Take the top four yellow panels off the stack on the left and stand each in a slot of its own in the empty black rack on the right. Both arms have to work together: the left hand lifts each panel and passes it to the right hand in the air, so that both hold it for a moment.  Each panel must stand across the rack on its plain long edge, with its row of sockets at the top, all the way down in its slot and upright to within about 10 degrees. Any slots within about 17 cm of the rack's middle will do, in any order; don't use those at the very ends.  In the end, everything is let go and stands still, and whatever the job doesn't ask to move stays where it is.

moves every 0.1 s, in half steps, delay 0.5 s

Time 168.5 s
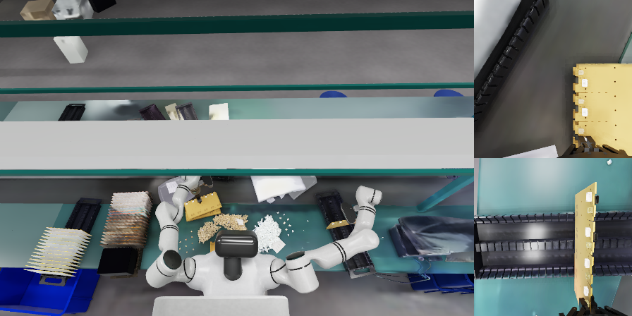C556 R649801354526597504481501598006e603719305 L431825395498600505537505407006e419740341

hold
hold
hold
hold
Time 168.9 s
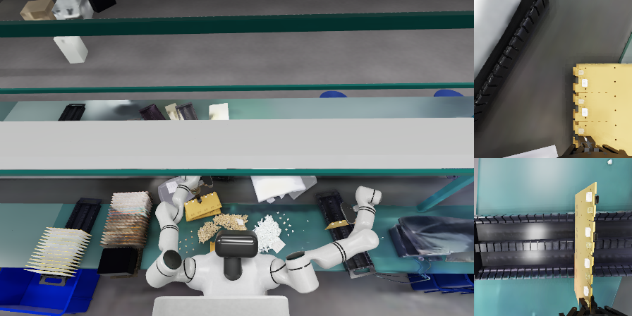C556 R649801354526597504481501598006e603720305 L430825395498600505537505407006e419740341

R500510500 L500492500
R500518500 L500484500
R500520500 L513484480
R500518500 L529488460
R500514500 L545494436503508499495
R500510500 L559494426506516499495
R500504500500500500516 L565492428513532494495
R500502500500500500516 L566486438520544492495
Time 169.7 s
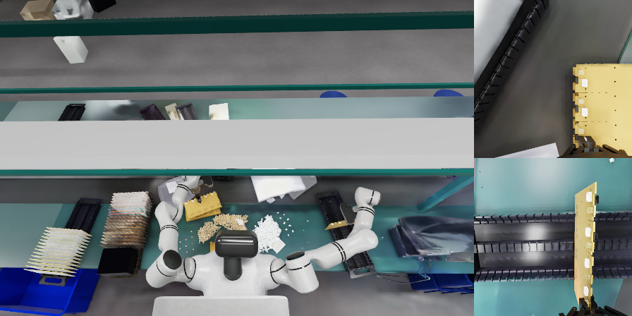C556 R649804354526597504481501598006e603721305 L432822395498600506538506408006e417742339

R500490500500500500513 L569482443523546491495
R500478500 L572478450523546491495
R491460496499502502500 L577472457524548489495
R479450496499504502500 L577468465526548491495
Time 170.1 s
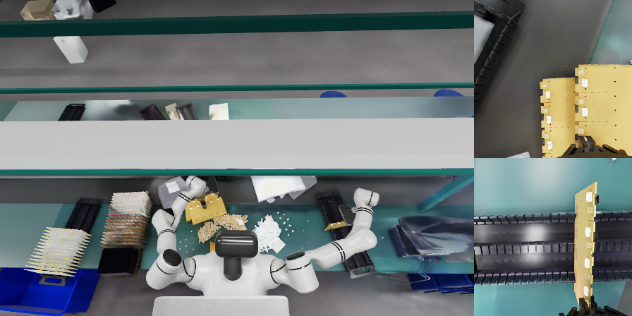C556 R649806354526597504481501598008e603722305 L443819383501599513525512404006e412750332

R454458486496518507500 L579466468526546491495
R430470475489530512500 L582462471526546491495
R402476473487534516500 L580462474524548489495
R392478471487536516500 L579462476524548489495
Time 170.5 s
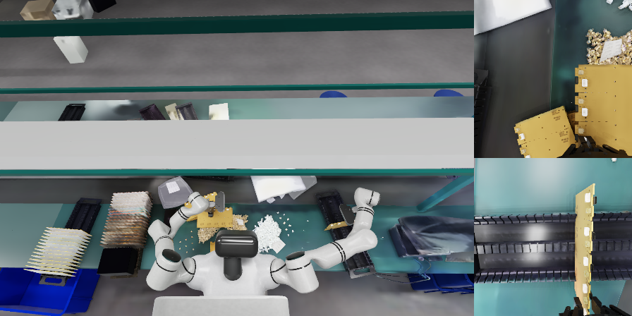C556 R648803354525597503481502598020e603720305 L458814373514595527492529405006e407757324

R384480468489534517500 L572464478527548489495
R383480470490532515500 L570466477527548489495
R381484469488530514500 L563470477526546491495
R379486469488528514500 L564474473526548491495
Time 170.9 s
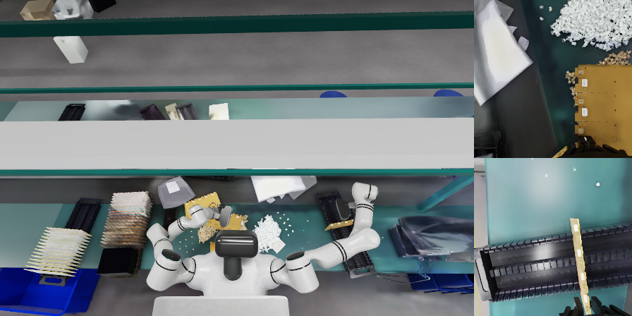C556 R635796349518598493501507600020e603717305 L475807367532587537463547420006e405759320

R375488472490526515500 L555480472527550489495
R375488474490526515500 L548484472527550489495
R374490476489528517500 L532492478521540490495
R372490479490526515500 L523494480517534492495
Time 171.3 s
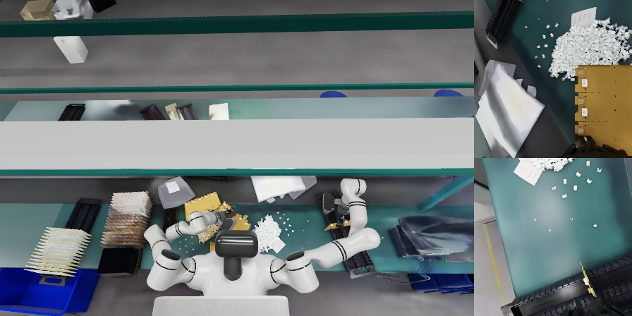C556 R611792343504598482527516595020e603717306 L490800362551577538443563448006e401758318

R372492482490526515500e493504514 L516498484513526494495
R372494487490526515500e493500514 L512498486511522495495
R374492490490530515500 L508498491508514496495
R373494492492528516500 L505498496504508498495
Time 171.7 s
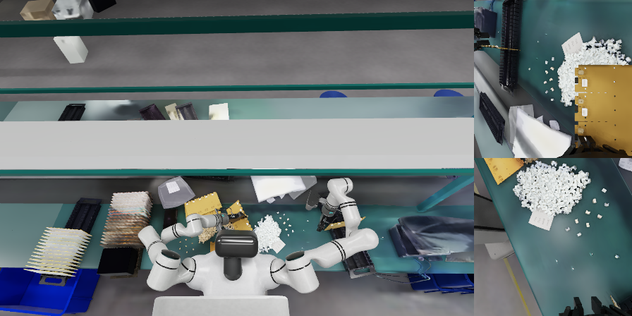C556 R585790338490596476546527585020e602719307 L500796356569566530435574485006e396756317

R371498495489530517500 L503498495
R370498500489530517500 L501498498
R374502502489532517500
R377504504489534519500
